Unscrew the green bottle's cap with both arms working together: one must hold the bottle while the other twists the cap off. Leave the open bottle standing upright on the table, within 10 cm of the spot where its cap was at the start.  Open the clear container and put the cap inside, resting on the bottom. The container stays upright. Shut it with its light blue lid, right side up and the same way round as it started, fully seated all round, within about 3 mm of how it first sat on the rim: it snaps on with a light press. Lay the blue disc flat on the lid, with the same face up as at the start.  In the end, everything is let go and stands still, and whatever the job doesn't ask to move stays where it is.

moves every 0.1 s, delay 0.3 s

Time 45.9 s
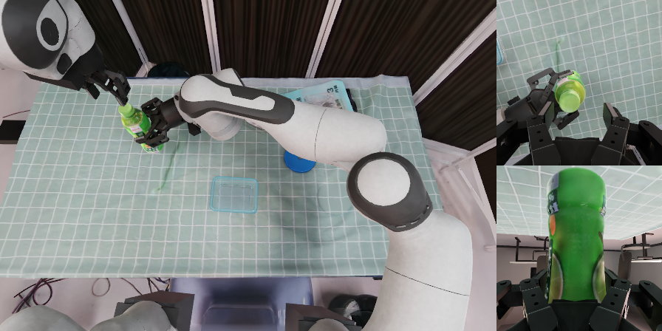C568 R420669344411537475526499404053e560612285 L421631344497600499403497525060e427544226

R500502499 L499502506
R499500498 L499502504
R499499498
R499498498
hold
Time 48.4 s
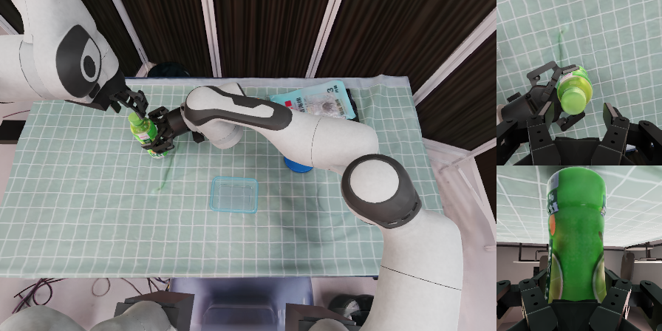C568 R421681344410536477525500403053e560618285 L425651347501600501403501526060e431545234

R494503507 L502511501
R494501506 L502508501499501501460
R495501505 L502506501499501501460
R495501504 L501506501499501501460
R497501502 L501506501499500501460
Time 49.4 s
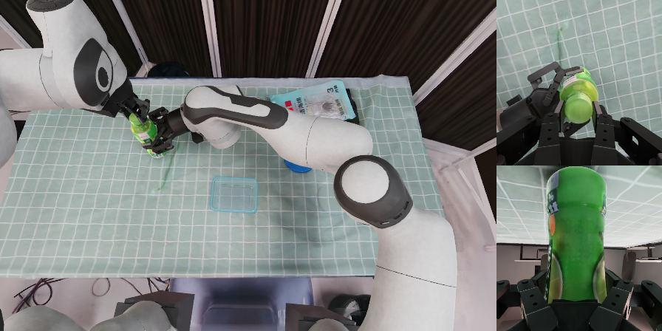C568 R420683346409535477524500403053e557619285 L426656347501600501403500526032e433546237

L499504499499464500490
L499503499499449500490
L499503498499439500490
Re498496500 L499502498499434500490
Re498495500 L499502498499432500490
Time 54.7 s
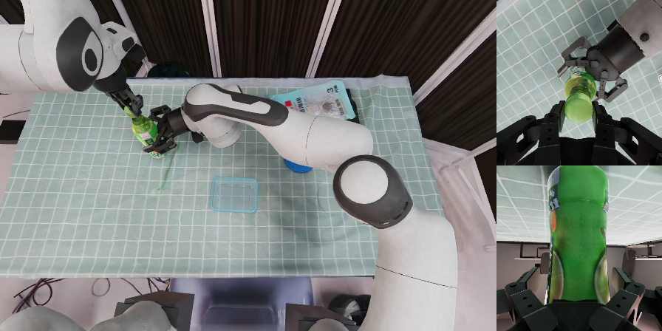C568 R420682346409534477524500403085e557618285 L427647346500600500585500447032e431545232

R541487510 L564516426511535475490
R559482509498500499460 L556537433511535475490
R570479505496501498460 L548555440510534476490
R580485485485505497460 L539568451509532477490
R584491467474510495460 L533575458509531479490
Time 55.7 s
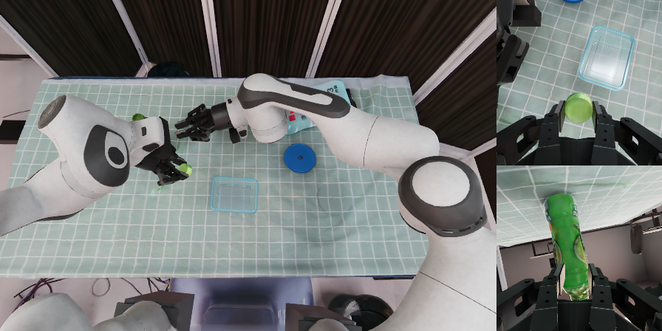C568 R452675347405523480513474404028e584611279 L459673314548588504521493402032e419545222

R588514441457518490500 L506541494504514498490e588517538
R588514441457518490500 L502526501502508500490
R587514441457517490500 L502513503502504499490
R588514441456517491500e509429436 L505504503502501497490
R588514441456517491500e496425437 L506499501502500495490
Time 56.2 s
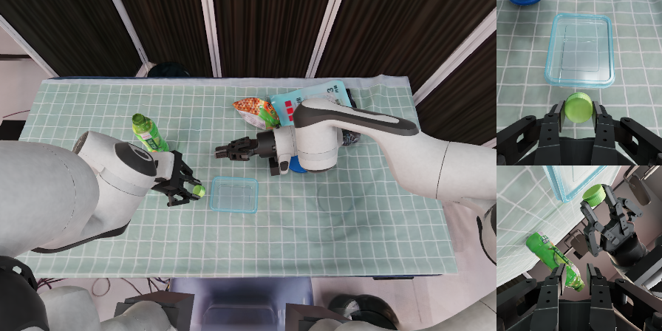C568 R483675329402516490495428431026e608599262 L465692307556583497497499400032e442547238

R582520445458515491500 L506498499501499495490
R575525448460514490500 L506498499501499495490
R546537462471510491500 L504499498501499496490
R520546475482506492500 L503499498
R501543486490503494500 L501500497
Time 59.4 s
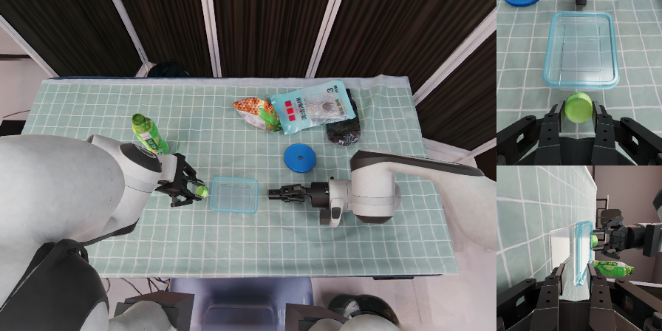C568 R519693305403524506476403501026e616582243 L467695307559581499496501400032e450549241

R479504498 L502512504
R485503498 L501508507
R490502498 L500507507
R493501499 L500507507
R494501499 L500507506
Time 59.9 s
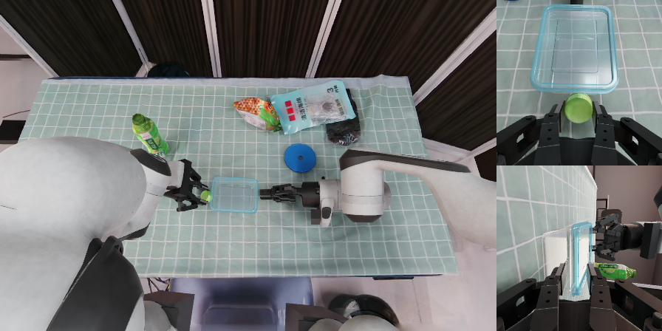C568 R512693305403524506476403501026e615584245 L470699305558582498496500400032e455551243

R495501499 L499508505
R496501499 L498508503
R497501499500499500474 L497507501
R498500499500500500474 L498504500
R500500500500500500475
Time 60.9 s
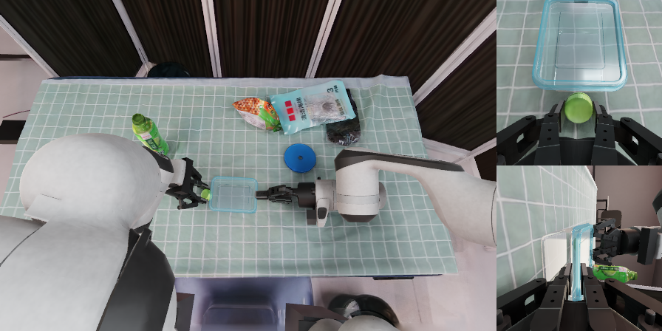C568 R510694305403524505476403501010e615585247 L470702307557582497495499400032e460554246

L502497499
L502497499
L502497499
L502497499
L501497499
L501498499
hold
L499500498
L498501498
L498501498
L498501498
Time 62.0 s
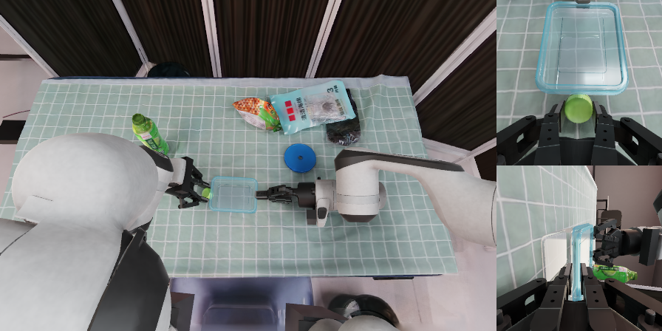C568 R510694305403524505476403501010e615585247 L470701307558582497495500400032e459553245

hold
hold
hold
hold
L502500500
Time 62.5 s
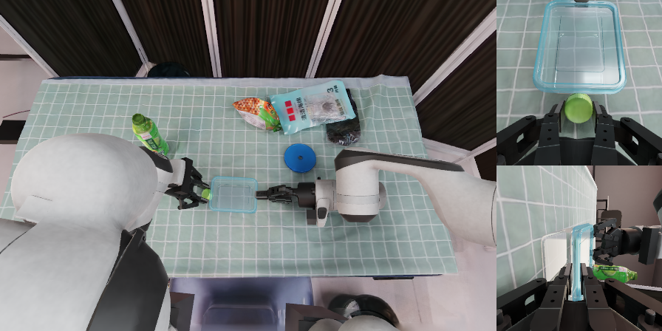C568 R510694305403524505476403501010e615585247 L470701307558582497496500400032e459553245

L504500500
L506500500
L509500500
L510501499
L512501499
R500495500500500503490 L512501499
R500491500500500506490 L513501499
R499486499500499509490 L513501498
R498482500501499512490 L513501498
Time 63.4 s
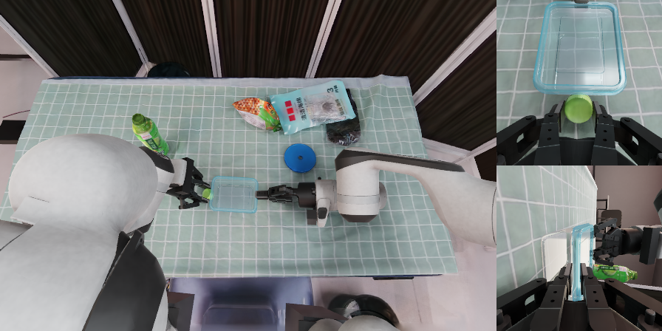C568 R510694305403524505476403501010e615585246 L471701307557582498495500400032e458553245

R497482501501499513490 L512501499
R496484501502499514490 L511501499
R495487501502499515490 L510501499
R495488501502499515490 L510501500
R494489502502499516491 L510500500
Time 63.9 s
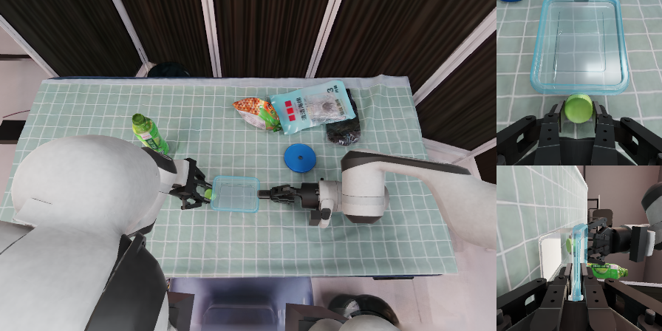C568 R511690304402516506484401502010e617586245 L473701307558582497495501400032e459553245

R494488502501499516491 L511500500
R494490502501499513491 L510500500
R494491502501499509491 L510501500
R494492501502499506491 L510501499
R494491501502498505491 L510501499
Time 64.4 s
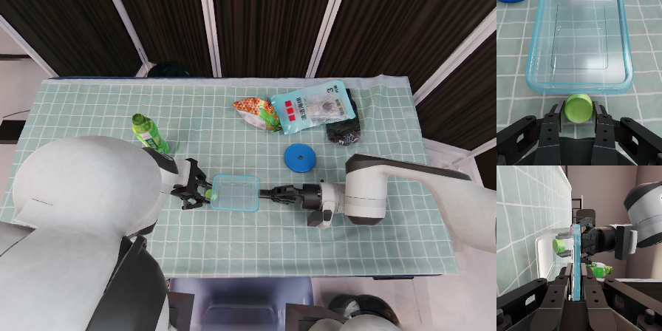C568 R512688304400503506497400501009e621591244 L473701307558582498494501400032e459553245

R494491501502498504491 L504501498
R493492501501498504491 L497501498
R492493501501498504491 L486501499
R493495500500498503491 L477501500
R495497500 L472500502
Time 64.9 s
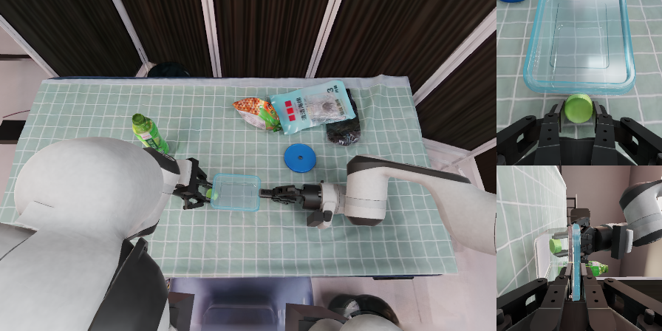C568 R512688305400500507500400500008e622594244 L474701307557582498496501400032e459553244

R499497500 L469500503
R503498501 L473500501
R506498501 L478501499500504500490
R508499501499501497492 L483502498500504501490
R509501501498501497492 L486502497499504501490
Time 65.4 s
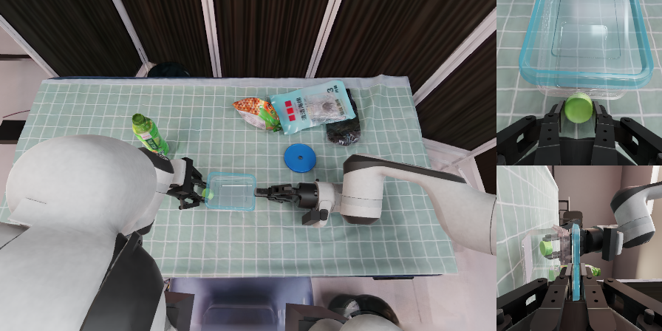C568 R508684304400494504506400499008e623597245 L470701307558582500499500400032e458553245

R510502501498501497492 L487502497499504501490
R510503500498501497492 L487502497499504501490
R509503500498501497492 L488502498499503501490
R509503500498501497492 L490502499
R508503499498501497492 L494503500
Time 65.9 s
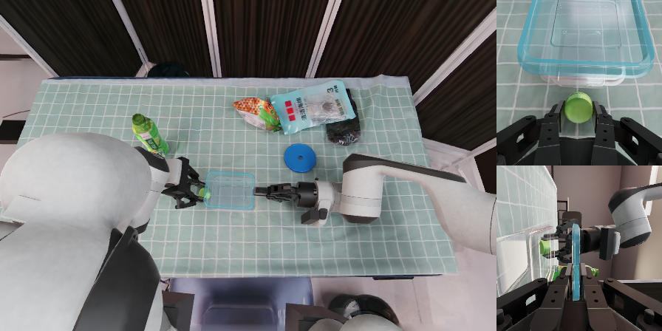C568 R508683305400494504506400498008e623597245 L468700307558582499498501400032e457553245

R507503499498500497492 L497503500
R504503498499500497492 L500503501
R502503497499499497492 L500502501
R501502496500499497492 L501501502
R500502496500499497492 L502500503
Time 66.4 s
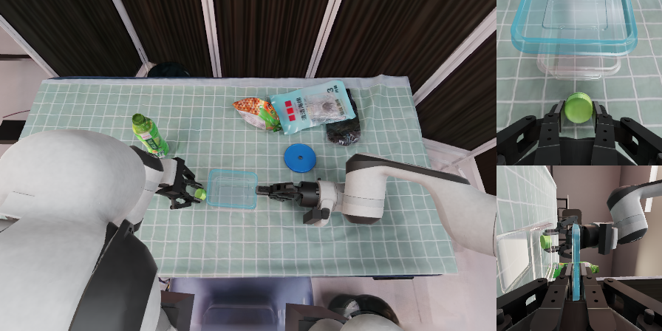C568 R510683306400494506506400500008e624597243 L465701307557582497496500400032e457553246

R499502495 L502499503
R498502496 L502499502
R497502497 L502500501
R497501499
R497501501
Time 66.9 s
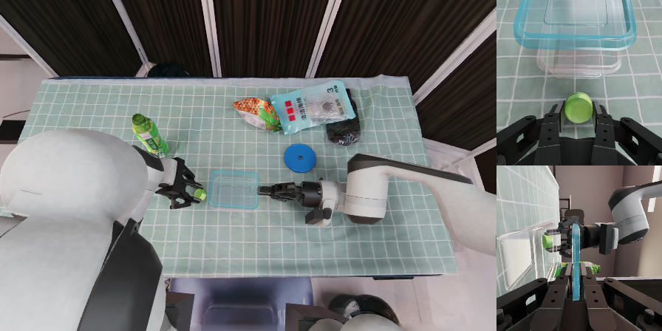C568 R511684305400496506504400500008e623595243 L465701307557582497495500400032e458553246

R498501502
R499500502
R500500503
R500500503
R500500503
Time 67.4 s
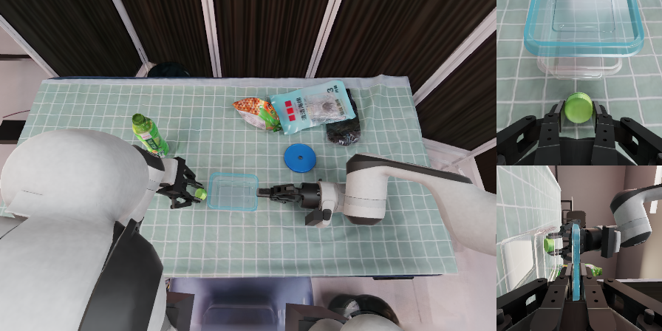C568 R510684304400497505503400500008e623594243 L465701307557582497495500400032e458553246

R500500503
R500500503
R500500503
R500500503
R500500502
R500500502
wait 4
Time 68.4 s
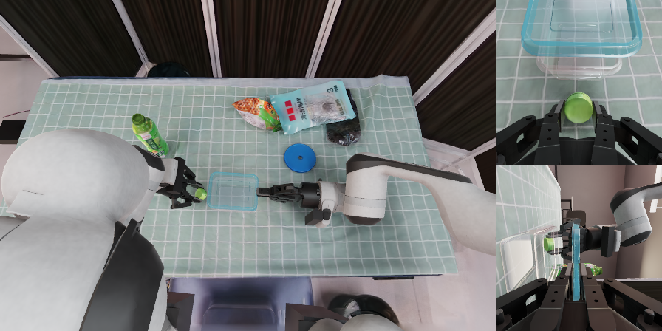C568 R510684305400497505503400500008e623594243 L465701307557582497495500400032e458553246

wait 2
R506499500
R511498500
R525496499 L499494500
R537493497 L499488500
R554491493 L497471500
R567491490 L496454500501501499490
R575492487 L506446500505510501490
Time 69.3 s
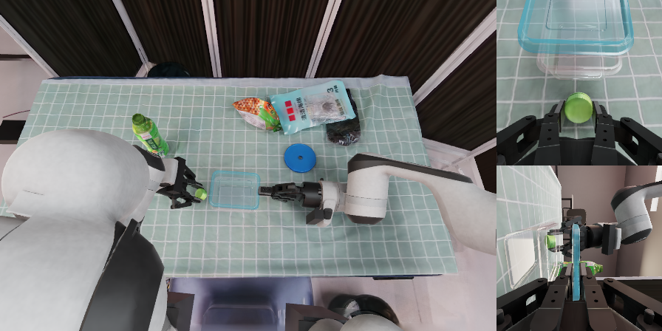C568 R512685306400497507503400500008e623594243 L465701307557582497495499400032e457553246

R577493486498497499492e501477472 L519444497509519502490
R571494486498497499492e500481478 L535458491513530504490
R563495486497496498492 L545473488515538506490
R546495487497495498492 L547487486516543510490
R532495488497495498492 L544498486515546515490
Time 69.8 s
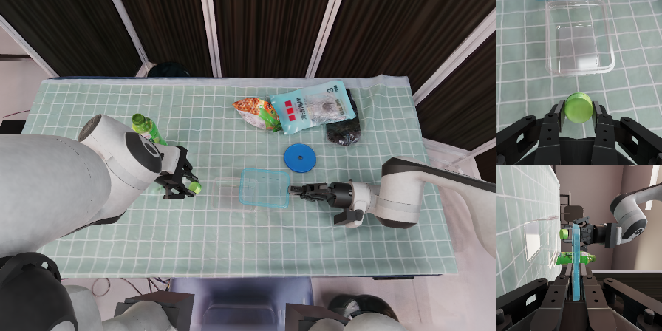C568 R533683306400495509505400498008e625590235 L462691309546588492485498401032e445547238

R518496488497495499492 L540503489516546518490
R509497488497496499492 L537504493516546519490
R505497487497496500492 L532504498516544519490
R504497487497496500492 L529504501515542518490
R504497487497496500492 L521503503512532515490
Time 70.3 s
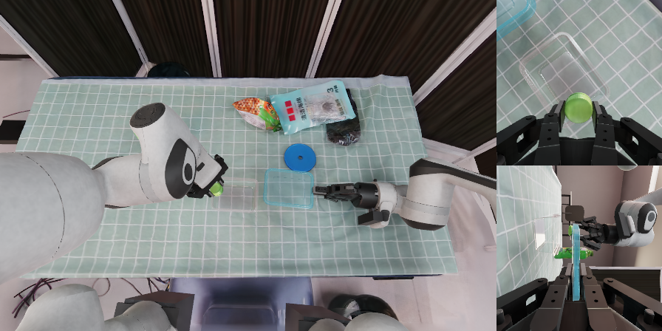C568 R550683306400496509504400497008e625587232 L479684306528595488436509424032e435545232

R504498487497496499492 L514503504509524511490
R504498490498497499492 L505502505505514507490
R504498493 L499501506503507503490
R502497496 L496500506502503501490
R500498498 L496500505
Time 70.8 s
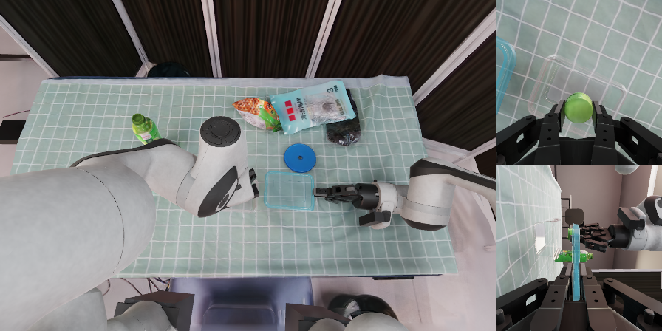C568 R551683304400496506504400499008e625587232 L492685304502600498406501466032e444545232

R498498499 L496499504
R496499500 L496499504
R496499499 L496499504
R497500499 L496500503
R498501499 L496500502
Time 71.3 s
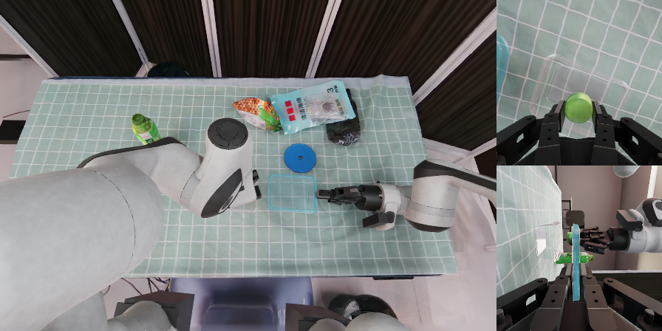C568 R552682303400496505504400500008e625587230 L492685305500600499405500469032e445545232

L497500500
hold
hold
L501500498
L501500498
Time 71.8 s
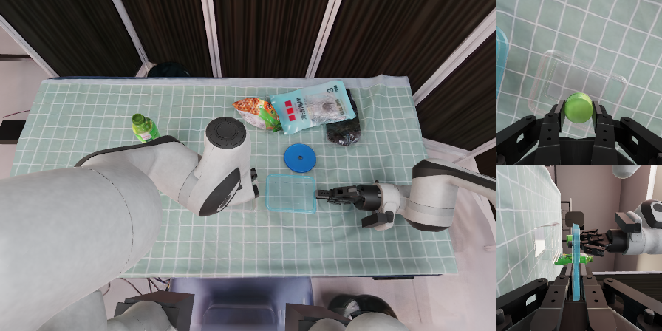C568 R551682303400496504504400500008e625586230 L491685306500600500405500470032e445545232

L501500498
L501500498
L501500498
L501500498
hold
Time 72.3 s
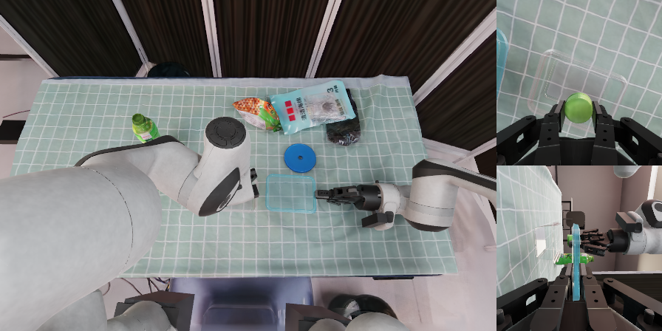C568 R551682303400497505503400500008e625586230 L491685306500600500405500470032e445545232

L502504499
L502508499
L503520499
L505532499
L504542501
L502549502500499503490
L499546504501499504490
L499540506500499504490
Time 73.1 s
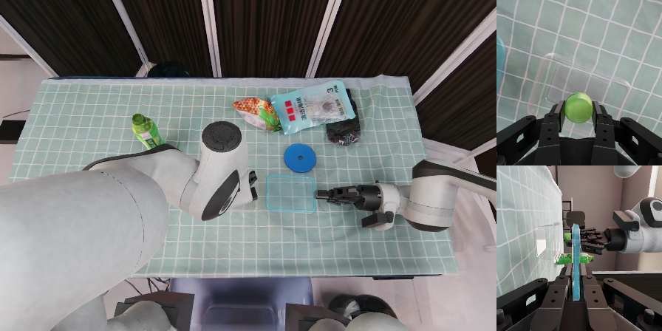C568 R551682303400497505503400500008e625586230 L492688305503600499404503471032e449546232

L502529508
L505521509
L506512509
L507507507
L506504506
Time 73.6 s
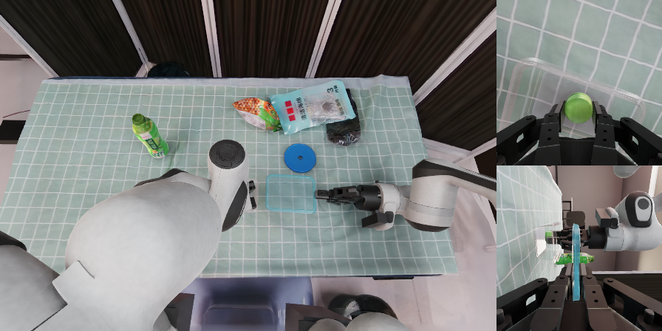C568 R551682303400497505503400500008e625586230 L491702304499600500404499472032e464552236

L507503505
L506503505500499499514
L506504505500499499512
L505504504500499499512
L503504504500499500505
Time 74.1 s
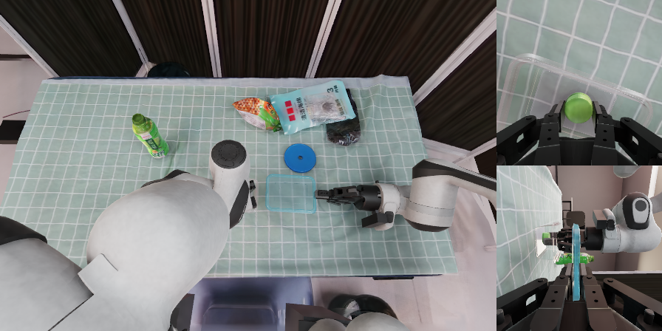C568 R551682303400497505503400500008e625586230 L491704305499600500404499471032e466553237

L501499502
L500493501
L500478500
L500465498
R496500501 L499450498
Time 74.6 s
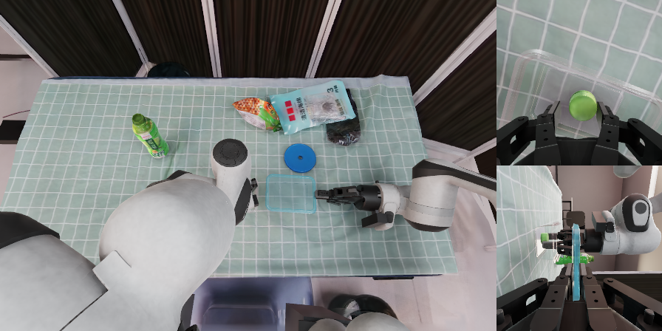C568 R551682303400497505503400500008e625586230 L492705306500600500404500471044e467554237

R491500501500500499492 L501439495
R478500502499500497492 L497436503497498497500
R466500503499500494492 L493437511496498496500
R453499503499500492492 L489447517497499497500
R445499502499499490492 L486457521497499499500
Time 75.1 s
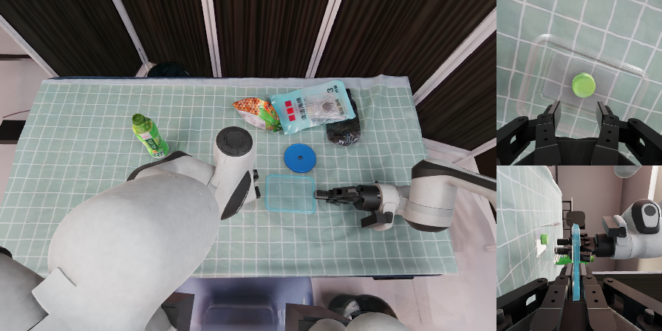C568 R550682303400497505503400500008e625586231 L492694311497600503404498472044e461550234

R445500500499498489492 L487471515
R447501500499497489492e469472523 L488482509
R461501500500497490492e472476520 L490491501
R473501500500498492492 L491496496
R486501501500498494492 L491498494
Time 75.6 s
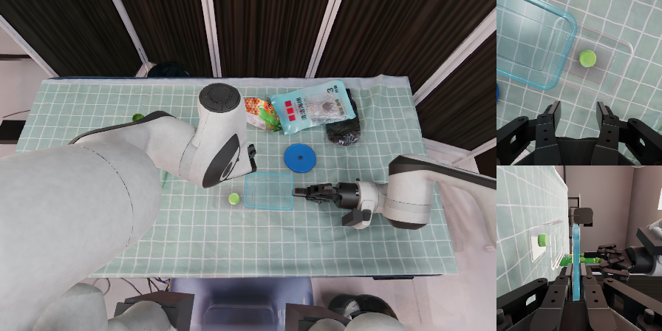C568 R534682304400504507496400501008e621582233 L490676320502600501405502470044e447546233

R495500502500499497492 L490499493
R499500503 L491499494
R500500504 L491499494
R499500504 L492498494
R499500504 L495498495
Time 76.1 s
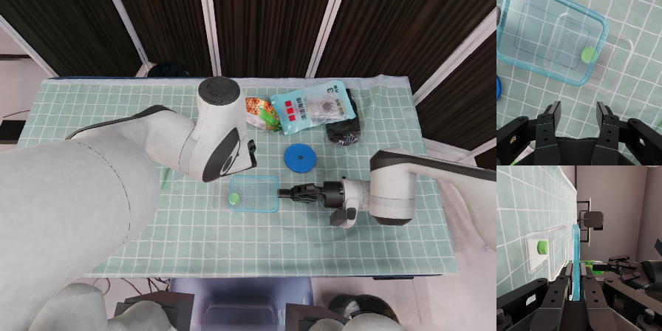C568 R525682303401511505489401501008e616577237 L490675321501600501405502470044e447546233

R499500504 L499497496
R499501503 L502497495
R499501503 L503498495
R500501503 L503500496
R501501503 L501501497
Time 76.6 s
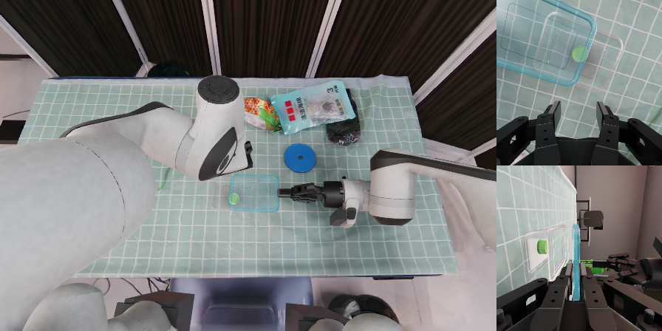C568 R525682303401511505489401501008e616577237 L487675321498600500404498471044e446546233

R502501502 L500502498
R501500501 L499502499
hold
hold
hold
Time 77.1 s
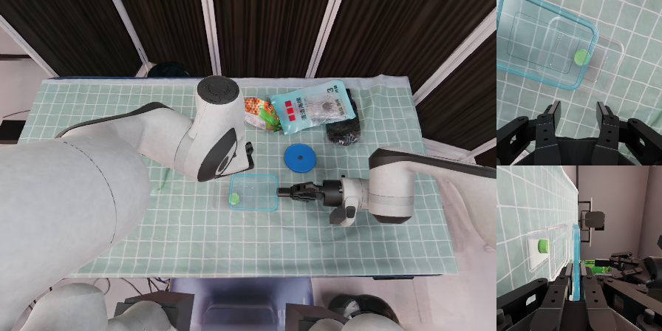C568 R524682304401512504488401501008e615576238 L488675320499600499404499471044e444546233

L501500502
L501500502
L501500502
hold
hold
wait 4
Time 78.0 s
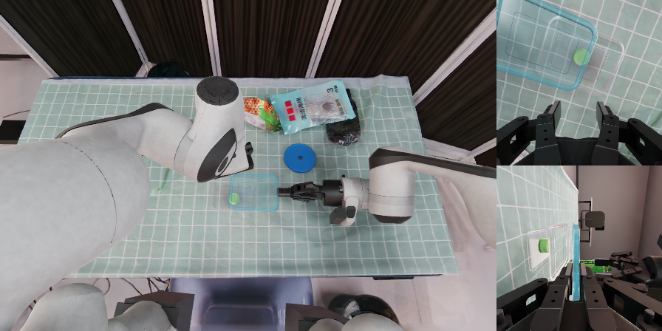C568 R525682304401512504488401501008e614576238 L488675320500600500404500471044e444546233

hold
R496501500
R492501501
R481504501
R470506502
R461509502
R457510502501499501492
R464511502
R474512503
R485512504
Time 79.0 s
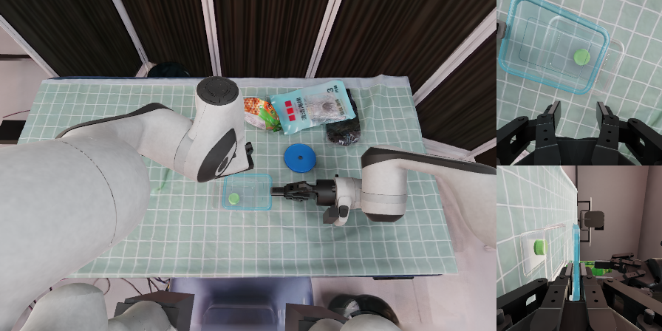C568 R518682304401512504488401501008e613577241 L488675320500600500404500471044e444546233

R493512506500503502492
R496510507500503502492
R497508507
R497506507
R497505508
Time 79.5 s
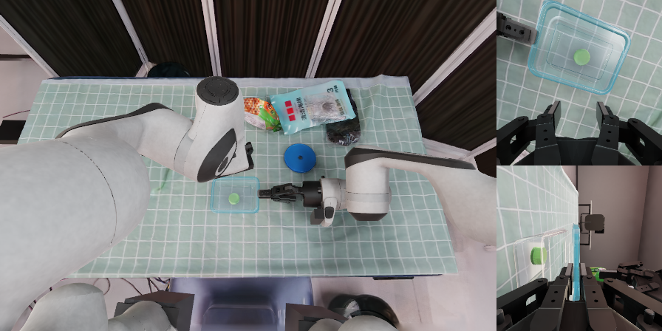C568 R511685303401512502488401501008e613580245 L488675320500600500404500471044e444546233

R497505508
R497504507
R497502505
R497501503
hold
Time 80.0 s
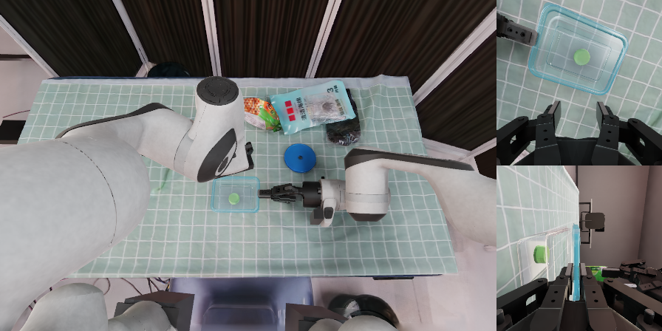C568 R511686304401512504488401501008e614582246 L488675320500600500404500471044e444546233

hold
R501498499
R502498498
R502499498
R502499497
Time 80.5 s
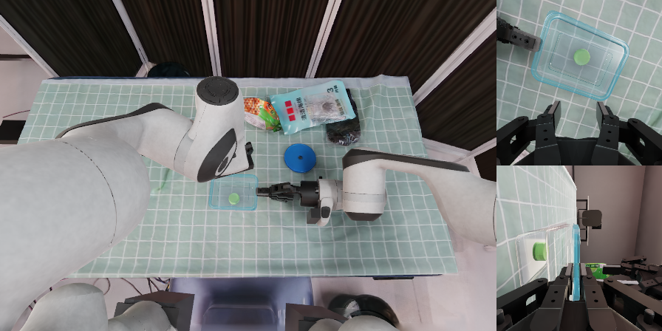C568 R510687305401509505491400501008e616585246 L488675320500600500404500471044e445546233

R502499497e495492500
R502499497
R502499497
R503499496
R504499495
R504499494
R503499494
R501499494
R500499493
R500499493
R500499493
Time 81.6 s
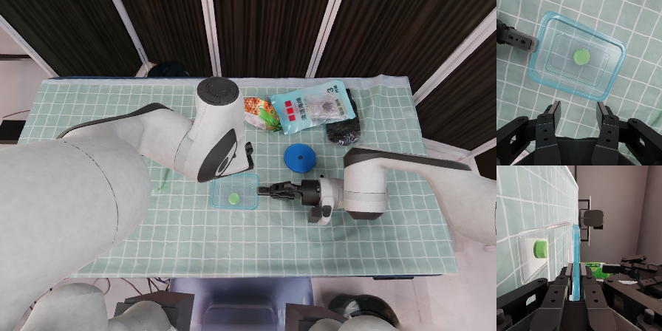C568 R511687306401511505489401500008e615584246 L488675320499600500404499471044e445546233

R500500494
R501500496
R501500498
hold
hold
hold
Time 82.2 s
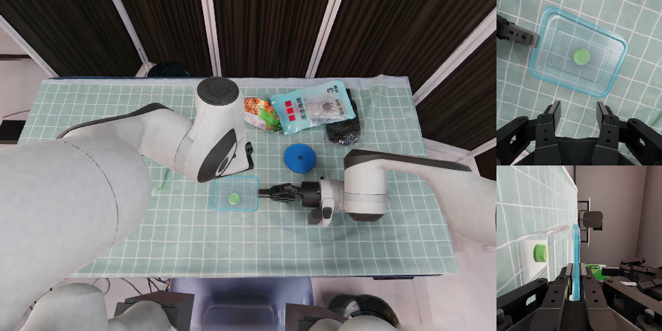C568 R511687304401510504490401501008e615584246 L488675320499600500404499471044e445546233

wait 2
R498500502
R497500503
R497500503
R497500503
R497500503
R497500503
R497500503
R497500503
R498500504
R499500504
R499500504
R500501504
